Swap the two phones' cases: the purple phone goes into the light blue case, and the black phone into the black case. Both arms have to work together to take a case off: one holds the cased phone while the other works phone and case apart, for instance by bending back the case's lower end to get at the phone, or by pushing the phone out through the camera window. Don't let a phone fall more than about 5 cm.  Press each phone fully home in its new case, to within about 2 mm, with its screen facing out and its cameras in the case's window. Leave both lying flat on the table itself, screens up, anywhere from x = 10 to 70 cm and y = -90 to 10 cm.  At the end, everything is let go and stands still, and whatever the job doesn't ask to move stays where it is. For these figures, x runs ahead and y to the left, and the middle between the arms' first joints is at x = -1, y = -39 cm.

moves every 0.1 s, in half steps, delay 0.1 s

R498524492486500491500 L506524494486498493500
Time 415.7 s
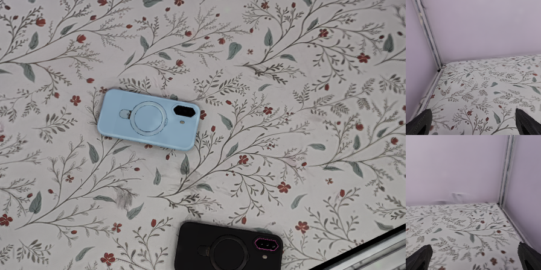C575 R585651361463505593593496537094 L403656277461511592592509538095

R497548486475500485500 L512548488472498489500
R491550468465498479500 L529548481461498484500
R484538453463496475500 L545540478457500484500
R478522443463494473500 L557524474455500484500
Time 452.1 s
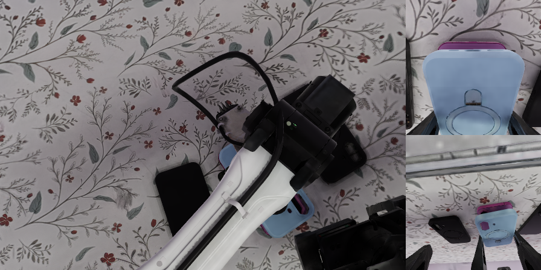C575 R545664265487593534407500463095 L526680282502600504584496554075

L494528504496504502490
L494526504
L494526504
L496526502
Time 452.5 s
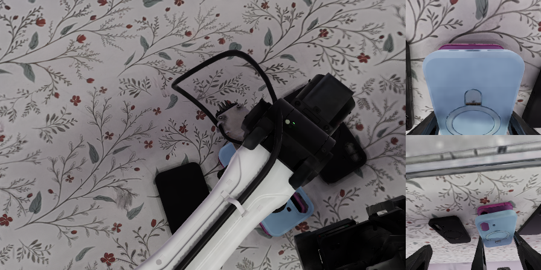C575 R545665265487593534407501463095 L526681283502600504584496554075

L496526500
L498524500
L498522500
L498516498
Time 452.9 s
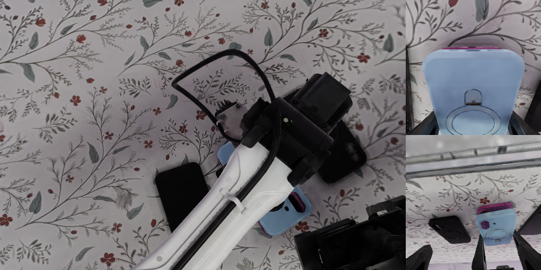C575 R545665265487593534407501463095 L525683283501600503585497553075

L500508498
hold
hold
hold
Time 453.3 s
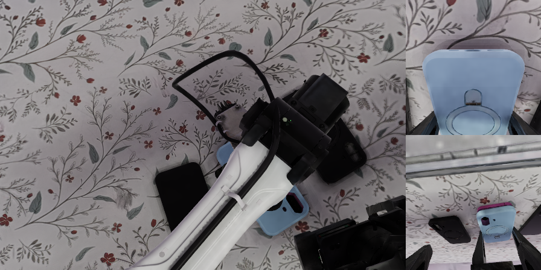C575 R545665265487593534407501463095 L525684283501600503585498552075

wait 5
R504500500500502500500 L500498500500498500520
R508498502500504500500 L500498500500498500520
R516500507498508500500 L498492496502498504519
R522498511498510500500 L498486492502496506500
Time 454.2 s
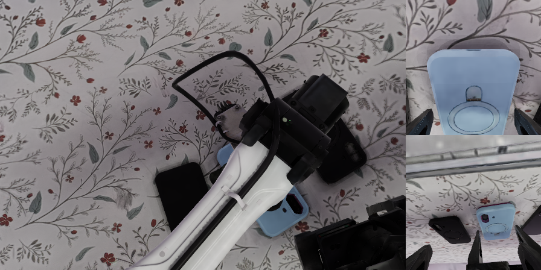C575 R546665265487593534407501464095 L525684283501600503585498552094

R528496513498512502500 L503476486504496506500
R530490513498514504500 L507464482506496508500
R530484513498514506500 L509460484508498506500
R529478515496516508500 L515454487510500504500
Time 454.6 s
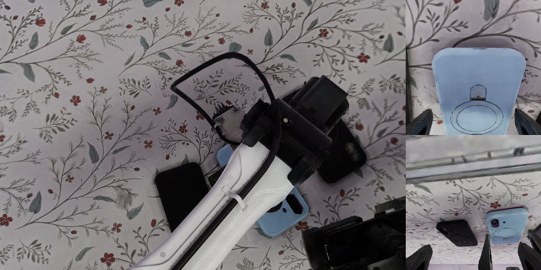C575 R550667266491593536406503467095 L524684282499600502584500554094

R531480517498516506500 L514456493510500502500
R533482519498516504500 L510458500510500500500
R535484517498516504500 L508460504510498500460
R537486517498516502500 L506464504510498498460
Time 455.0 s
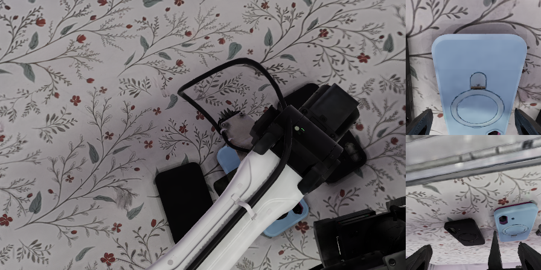C575 R553667268491593536404502472095 L526683280498600502585501553080

R535484515498514502500 L506466504510498500460
R531484515498512502500 L506468504510498498460
R526486511498510502500 L506468506510500498460
R520486509498508502500 L506470506510500498460
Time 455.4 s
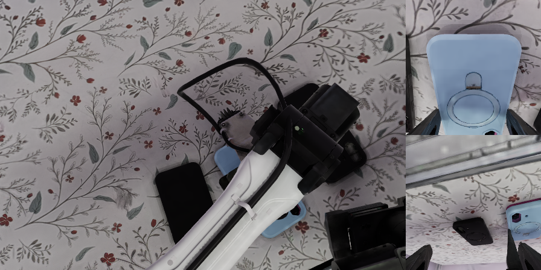C575 R557667270493593536403502477095 L526683280498600502585501553075

R514486507498506502500 L506476506508500500490
R512486504498506502500 L506482504508500500490
R512486504 L498516496500500504490
R512486504 L491548486494500510490
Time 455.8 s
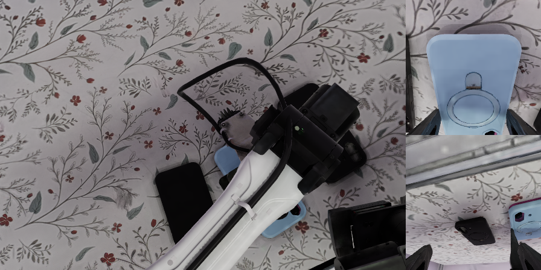C575 R557666270493593536402501478095 L526683280498600502585501553075

R512488504 L481584471485500515490
R508492502 L470618459479500521490
R506498500 L462630450473500525490
L454640442469500531490
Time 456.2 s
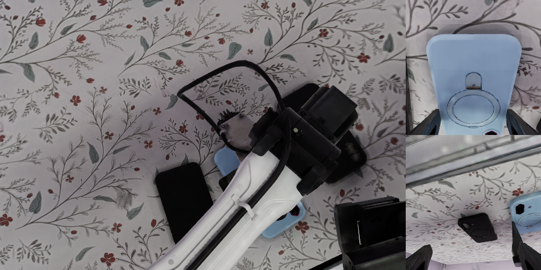C575 R558664271493593536402500480095 L526685280498600503585500553075

L462614450475498527490
L466590459477500525490
L477546473487500518490
L490502488496500512490
L496474494502498506490
L504442504508498500490
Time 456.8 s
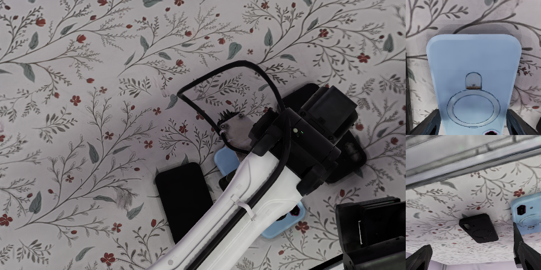C575 R559665271493593536402500480095 L526685280498600502585501553075

L506442504510498498490
L510444508510498498490
L510458508510498498520
L510464508510498498520
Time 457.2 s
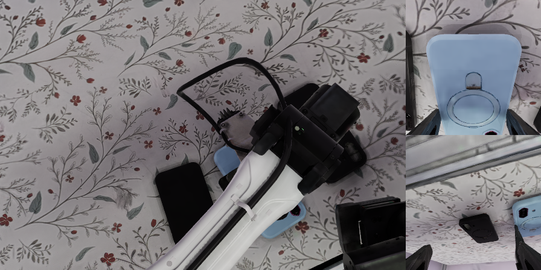C575 R559665271493593536402500480095 L526682280498600503585500553075

L508476506510500498519
L508486502508500500500
L508490502508500500500
L508494502508500500500
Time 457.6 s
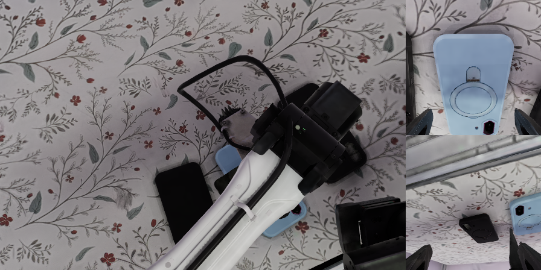C575 R559665271493593536402500480095 L526682281499600503585499553093

L508500502508500500500
L508504502508498498500
L510504502510500498500
L512504502510500498500
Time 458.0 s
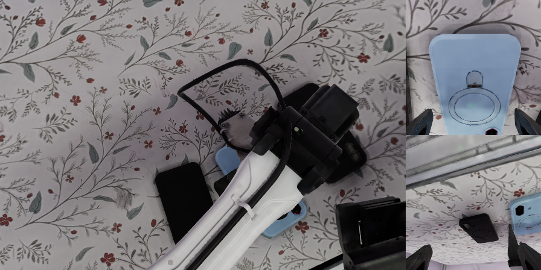C575 R559665271493593536402500480095 L525686280497600502585501553093

L514496505510500498500
L514492505510500498500
L512494500510500498500
L508494498508500500500
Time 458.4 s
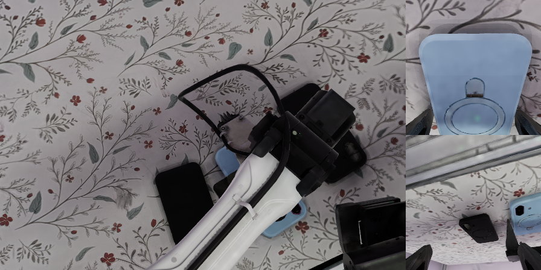C575 R559665271493593536402500480095 L526687280498600503585500553093

L508494498508498500500
L508494498
L508494498
L508494498
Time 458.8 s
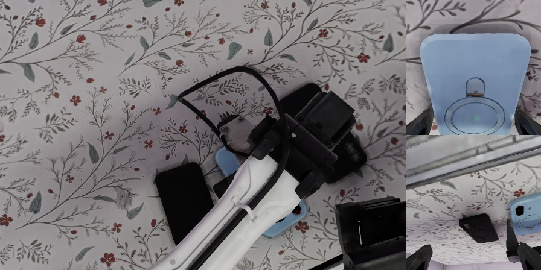C575 R559665271493593536402501480095 L526687280499600504585499553093

L508494496
L506494496
L506494496
L508494498
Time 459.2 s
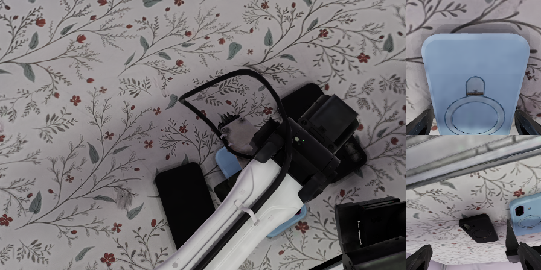C575 R559665271493593536402500480095 L526687280497600507584499554093

L508494498
L506496498
L504496500
L502496502
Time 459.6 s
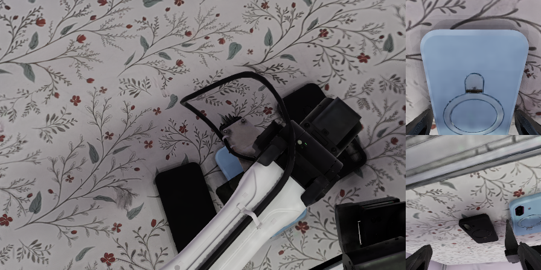C575 R559665271493593536402500480095 L526687280497600507584499554093

L502496502
L502496502
L502496502
L502496502
L502496502
L502496502
L502496502
L500496502
L500494502500502500491
L500494504500502500491
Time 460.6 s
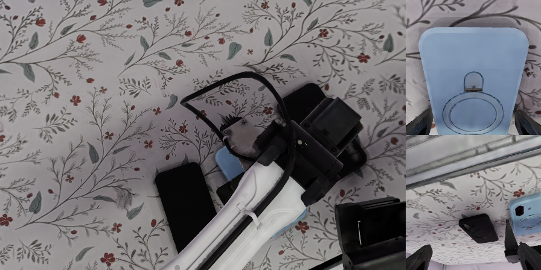C575 R559665271493593536402500480095 L527687280498600506584499554091

L500494504500500500460
L496496504502500502460
L494500502500500504460
L494500502502502504460
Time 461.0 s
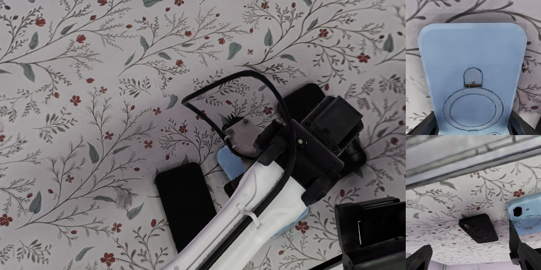C575 R559665271493593536402500480095 L528686280499600506584498554075

L494500502502500504460
L500490506504502496490
L506480512506504490490
L501456514511504482490
L500432512513504474490
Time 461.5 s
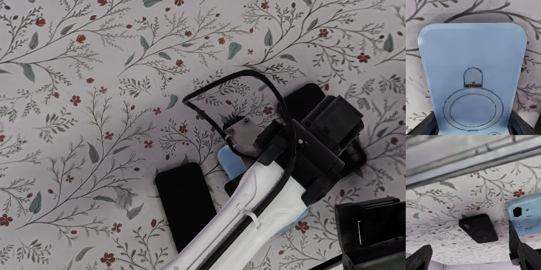C575 R559665271493593536402500480095 L528686280500600507585496552075

R492502494496496502500 L505402526522506461490
R484504487494492504500 L516382549532506449490
R458498486477488519500 L519386567543510436490
R438492488463484531500 L517400575547512430490
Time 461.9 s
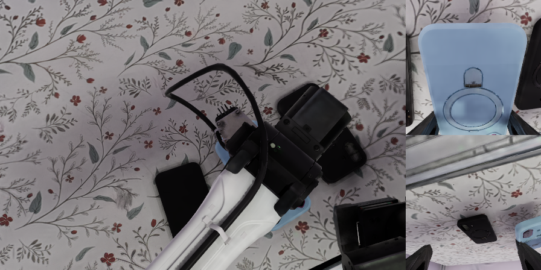C575 R557665270491594534402499478095 L527672283517597517584477550075

R417466521446492552500 L499420574547514426490
R404436548435498574500 L491424578549516424490
R395404580430504591500 L483422577551516422490
R388388596432506603500 L481412575555516420490
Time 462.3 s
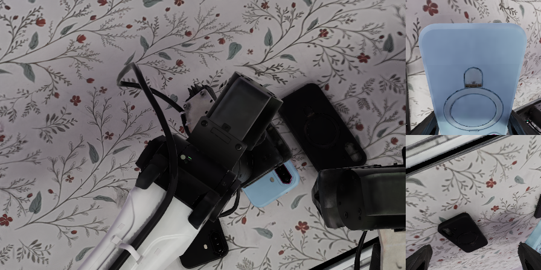C575 R548661282469594511405469491095 L519667290543586529573448544075

R380380603446492610500 L481402573559518418490
R376376607462478615500 L481396567563518418490
R374388601482460615500 L480396563563518422490
R374402597498448614500 L478396557563518424490
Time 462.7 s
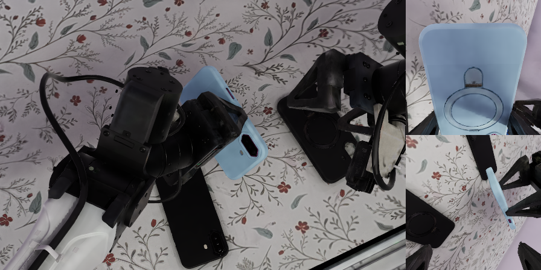C575 R535648305429570496430429510095 L510663299565563542553422534075

R383432584506440604500 L476394551559518428490
R393444578510438600500 L474398543559518432490
R403446572512440595500 L475412535552518438490
R407434572514444593500 L475434525546518442490
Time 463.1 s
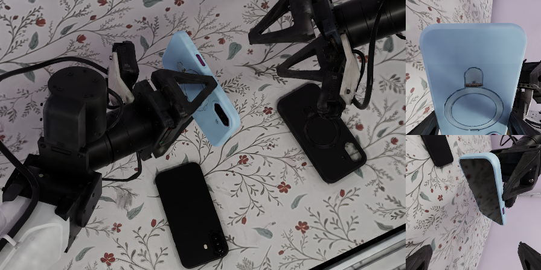C575 R520653323410539478459409505095 L502653308579532552528405516075

R415428569517452585500 L475454517540516450490
R426436561515458575500 L472460511538516453490
R436458544512468557500 L474474507531512463490
R441478532508478542500 L474486503525510471490
